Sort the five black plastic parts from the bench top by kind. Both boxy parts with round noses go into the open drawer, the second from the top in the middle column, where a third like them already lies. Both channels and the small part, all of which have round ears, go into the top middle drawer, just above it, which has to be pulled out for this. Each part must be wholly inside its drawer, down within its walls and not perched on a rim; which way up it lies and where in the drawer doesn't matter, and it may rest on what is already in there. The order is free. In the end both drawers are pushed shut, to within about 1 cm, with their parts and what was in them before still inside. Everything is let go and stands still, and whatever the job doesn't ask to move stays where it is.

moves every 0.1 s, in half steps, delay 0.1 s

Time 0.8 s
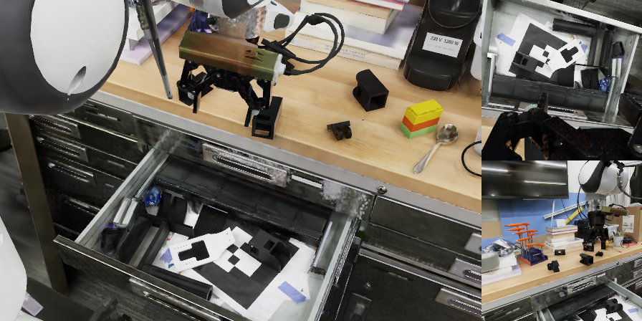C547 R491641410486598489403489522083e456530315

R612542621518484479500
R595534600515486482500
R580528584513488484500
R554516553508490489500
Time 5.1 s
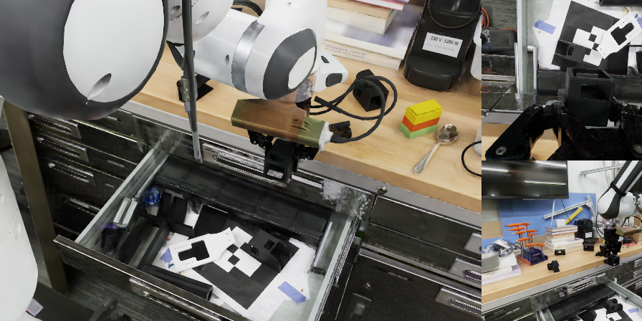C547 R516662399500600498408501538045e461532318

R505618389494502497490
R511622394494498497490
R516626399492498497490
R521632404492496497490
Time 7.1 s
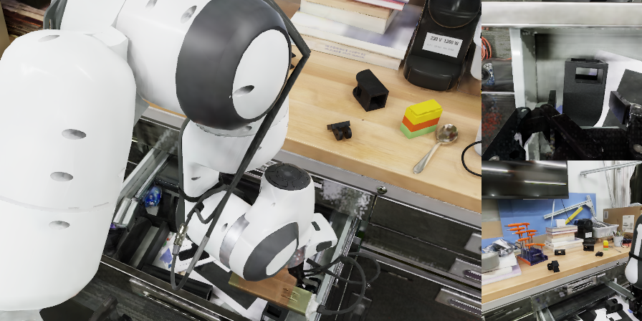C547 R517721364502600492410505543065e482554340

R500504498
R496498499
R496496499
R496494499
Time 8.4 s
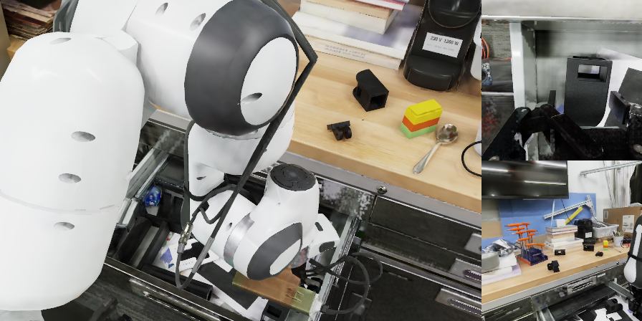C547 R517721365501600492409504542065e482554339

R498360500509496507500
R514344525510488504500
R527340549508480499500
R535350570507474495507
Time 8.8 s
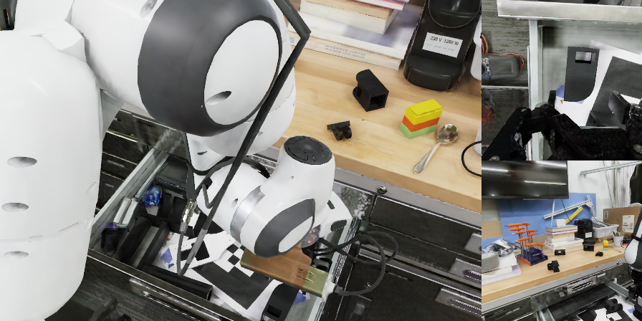C547 R520703368498600496408500540065e478543328

R543362584505470493507
R553372589504468490508
R560378595502466488500
R564384595502466488506
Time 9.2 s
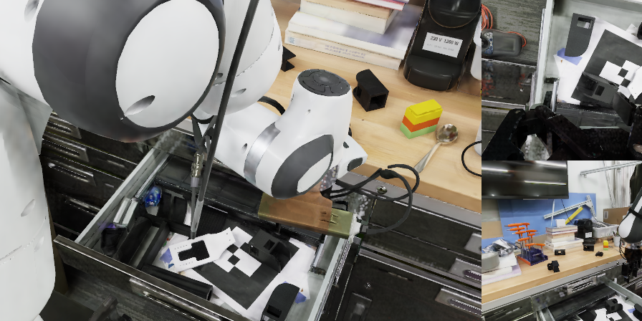C547 R525681380501600500404501527074e469534319

R565386598502466488500
R570394604502466488506
R575402611500466488500
R583422625500466488500
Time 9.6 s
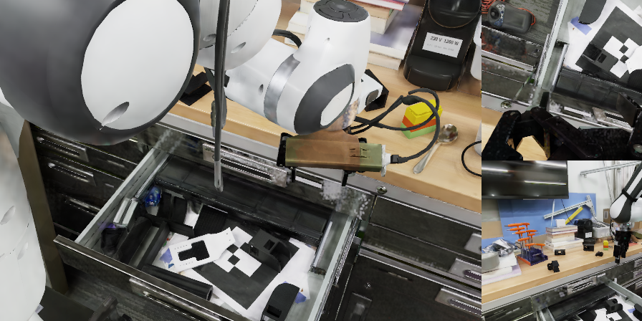C547 R533662395504600504401504511081e466533316

R590442636500466488500
R598476647502466490500
R605500654500468490500
R608520661499470492500
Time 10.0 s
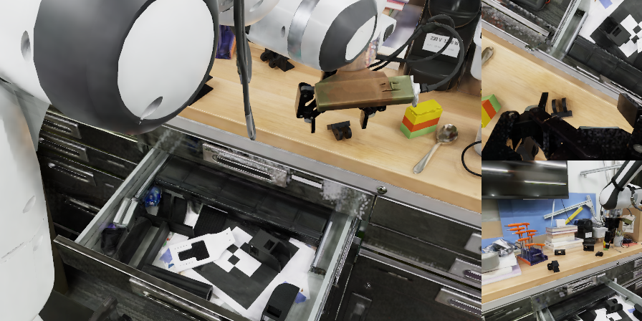C547 R542647413508599509401508494082e469536321

R611528668501470492500
R609530665501472492500
R608530661503472492500
R596530637501478492500
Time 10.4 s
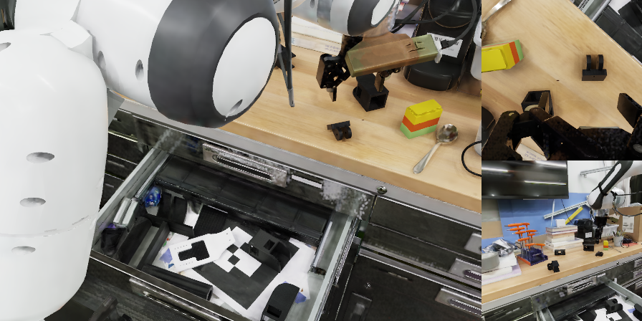C547 R553646435509599512403511479082e479547334

R585530613501482492500
R567530575501490494500
R549530546499494494500
R536528526
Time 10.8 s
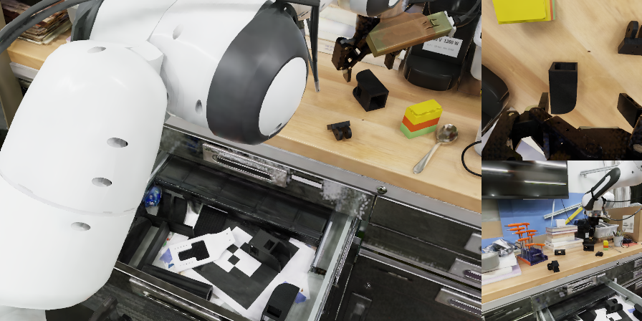C547 R561646448509599515405513470082e485560343

R528526515
R525524508
R523526506
R520524503
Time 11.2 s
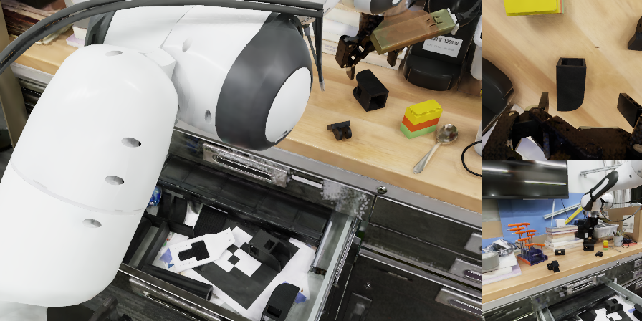C547 R563647451509598515406513469082e487564345

R514520502
R508510501
R504500503
R500494502
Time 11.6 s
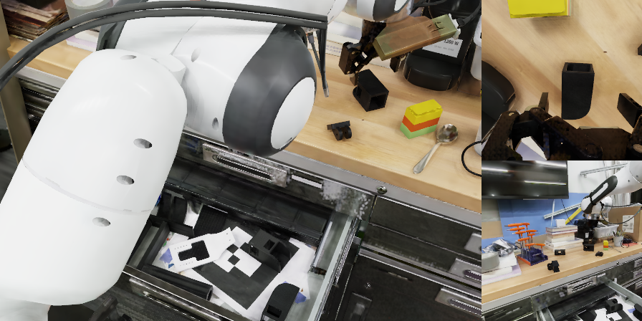C547 R565650451510599514406514468082e488567346

R498494500
R498496498
R496500497
R497500495
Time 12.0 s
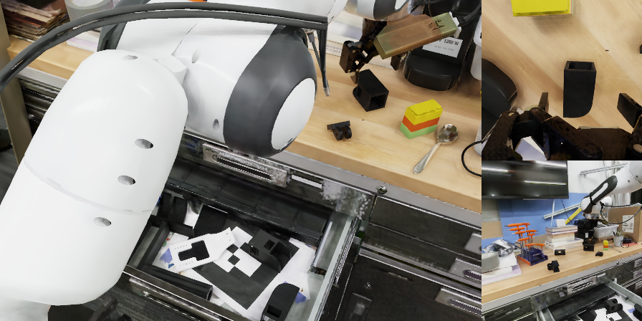C547 R566650452511598514406515469082e488567346

R496500497
R497500495
R497500495
R497500495
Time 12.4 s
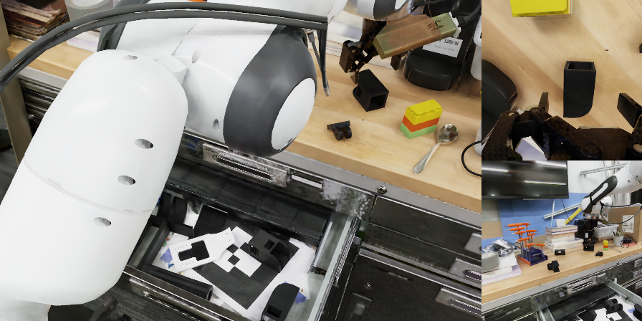C547 R566650452511598514406515469082e488567346

R500528500
R501558504
R504580511500498500500
R509594518
R509572518
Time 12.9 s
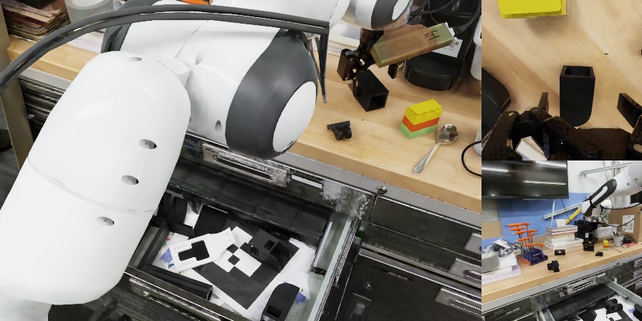C547 R565656451510599513406513469082e489569347

R510542516
R510516516503498496460
R510500516503498496460
R510498516503498496460
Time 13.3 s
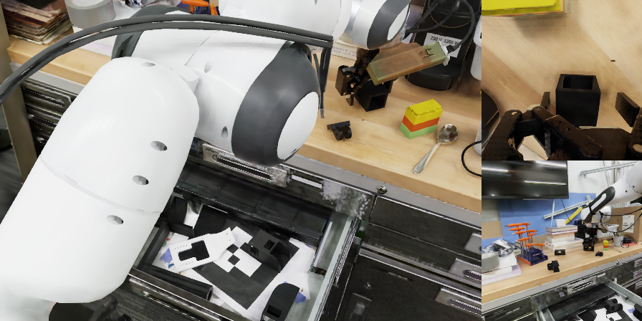C547 R565664452510599513406513469074e490573349

R508498513502498498460
R508502511502498498460
R505506509502498498460
R503510507500498500460
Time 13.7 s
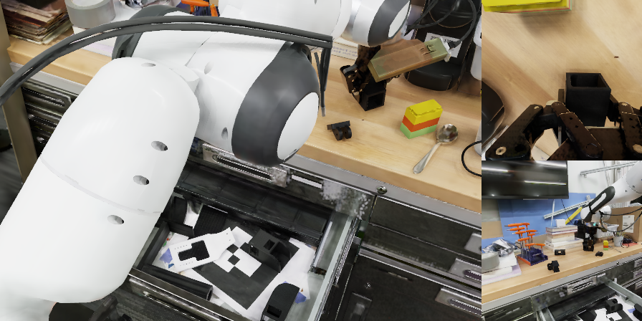C547 R566663453510598514406514469045e490573349

R501508504500498500460
R502478502505498497460
R500446500509498493490
R488416484514502490490
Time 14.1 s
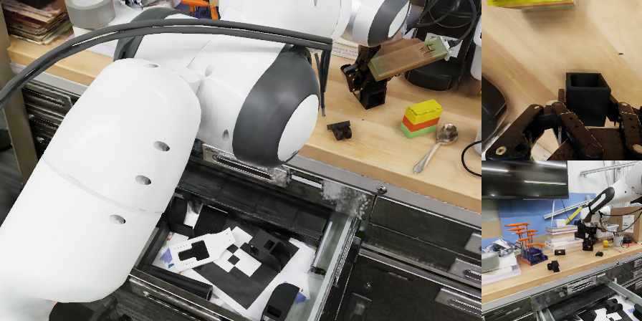C547 R567662455512598516406516469045e490573349

R474390461516506490490
R435406411508516499490
R404430365501526506490
R379458329496536514490
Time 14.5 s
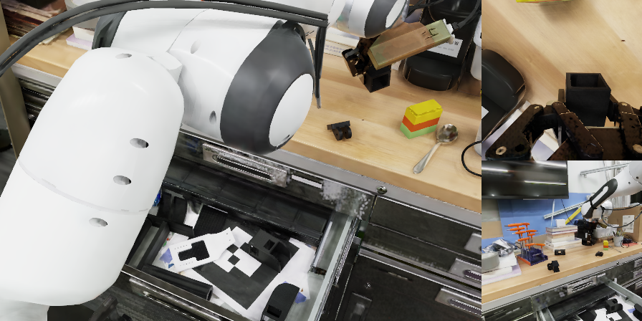C547 R566651455517596523407523473045e486563344

R364476308493540517490
R356482299493544519490
R352482298495544519490
R352484300495544517490
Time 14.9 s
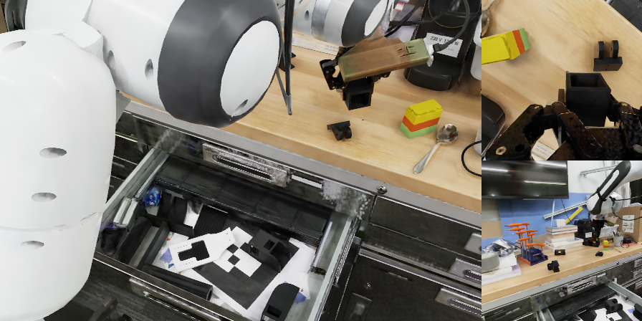C547 R552649435514598516402516488045e477546333

R351488304497546518490
R352512312497544516490
R354534323499544516490
R363570341500540512490
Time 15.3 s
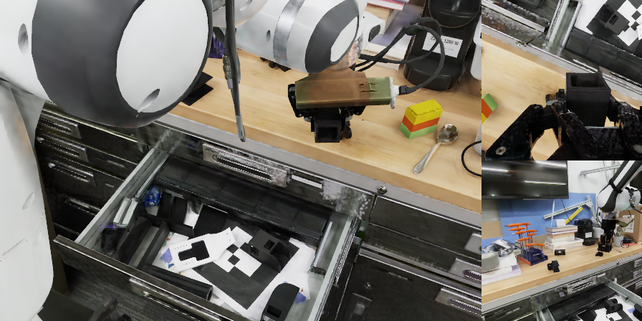C547 R535650412510599510401509507045e466534319

R373596358500536512490
R386618377498534510490
R394628390499532508490
R402632401499530508490
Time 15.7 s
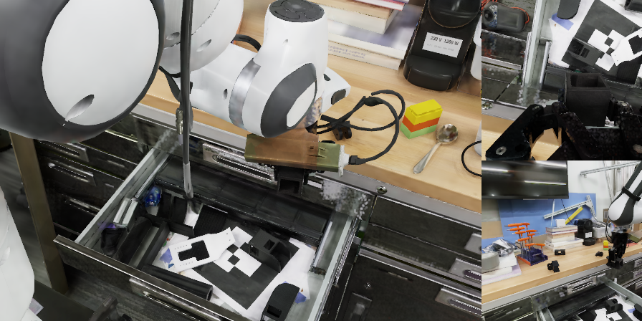C547 R518666394506600506403505522045e461531314

R407636408499528506490
R413640413497528506490
R418644416497528506490
R436650431497524506490
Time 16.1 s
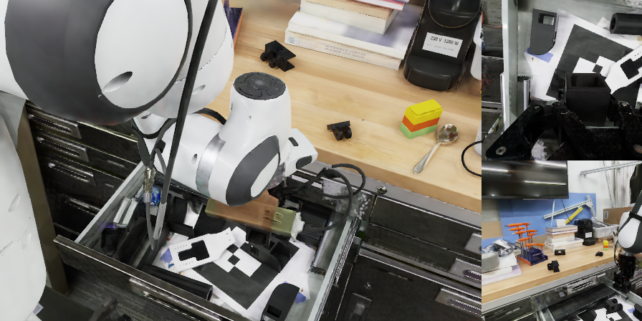C547 R507685383504600505405502532045e464533319

R452654444497520504490
R473636463497516504490
R485618477498512502490
R495590491500510500490
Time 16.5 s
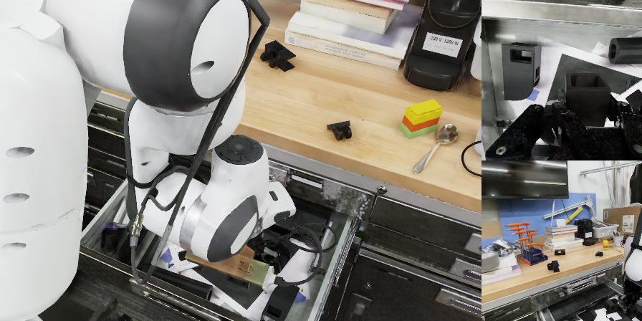C547 R498710375502600503408501539045e473545335

R502572498500510500490
R502542498500508500490
R502518498500508500490
R500500498500508500521
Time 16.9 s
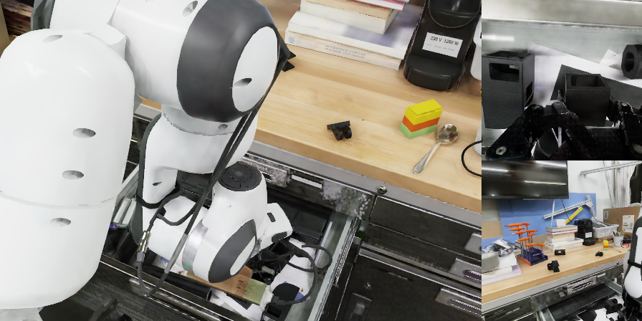C547 R498722374501600502408500539045e479555343

R501496496500508500521
R501496496500508500521
R499496494500508500514
R497494493500504500506
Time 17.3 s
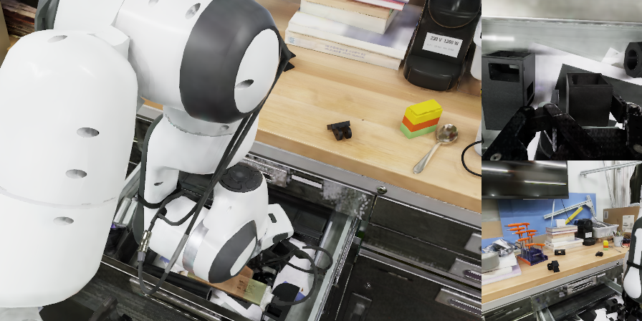C547 R498722375502600503409500541062e479556344

R495494495
R495494495
R495494495
R495494495
R497494495
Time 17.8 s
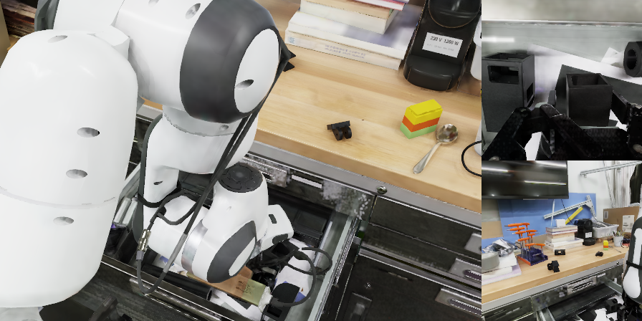C547 R498722374502600503409500542065e479556344

R498494498
R498494498
R500494500
R500494500
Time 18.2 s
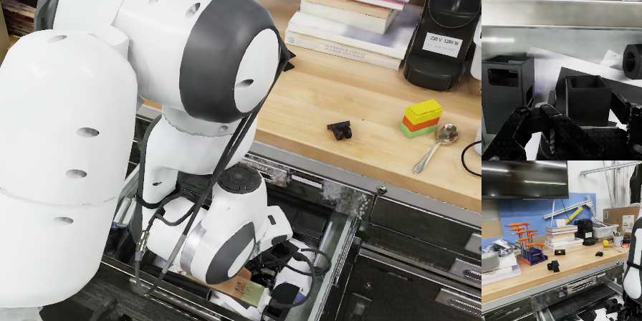C547 R498722374502600503409500542065e479556344

R500496500
hold
hold
hold
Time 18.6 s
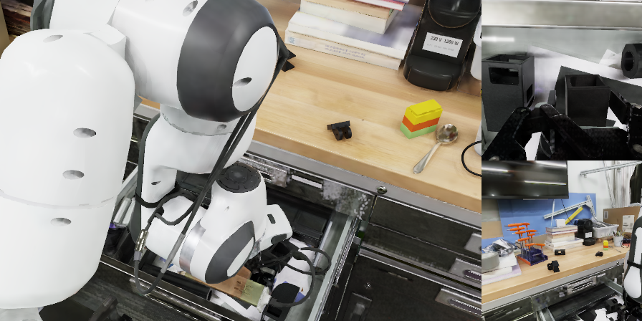C547 R498721374502600503409500542065e478554343

hold
R500472500498500502500
R500442498495500503500
R499398492491500505500
R497362483489500506500
R487372443487500506477
